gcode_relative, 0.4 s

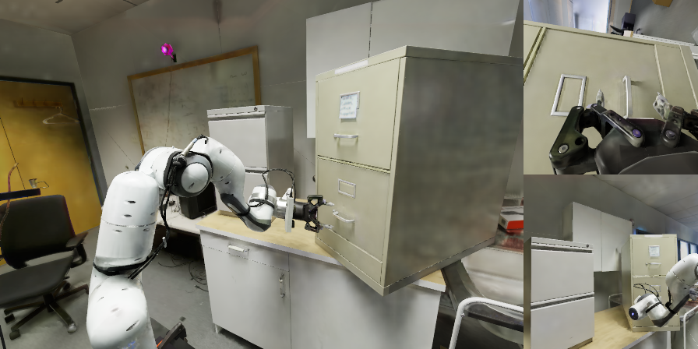R 637 -333 228, 24 -97 -8, -11 5 -99, 88. Camera -167 -538 608, 81 53 -24, 54 -84 -6

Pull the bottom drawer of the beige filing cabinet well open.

G91 G1 X2.7 Y-7.9 Z-2.0 A0.2 B0.0 C-0.1 S87.6
